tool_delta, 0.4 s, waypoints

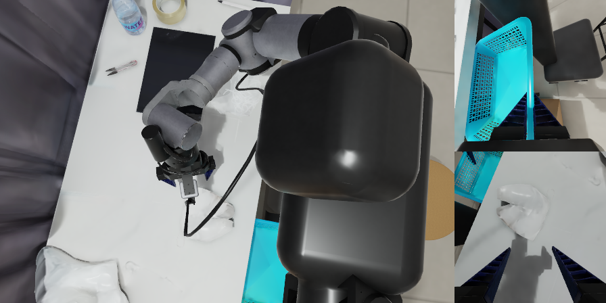R -103 978 71, 9 90 -43, -98 0 -20, 89. L 218 1118 -229, -24 75 61, 89 43 -17, 12. Camera 1059, 0 99 16, 100 0 0

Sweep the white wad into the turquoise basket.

R485497546500500500499 L500500500500500500488
